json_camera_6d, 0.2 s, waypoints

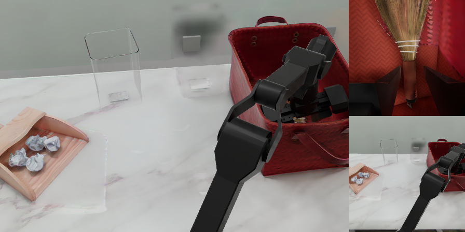R 307 16 1030, 25 47 84, 95 -27 -13, 40. Camera 762, 0 -74 -67
{"arm": {"position": [0.307, 0.016, 1.030], "rotation": [-0.160, -0.840, 0.519, 0.955, -0.265, -0.135], "gripper": 0.040}}

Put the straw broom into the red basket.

{"arm": {"position": [0.304, 0.008, 1.018], "rotation": [-0.166, -0.856, 0.490, 0.948, -0.276, -0.160], "gripper": 0.040}}
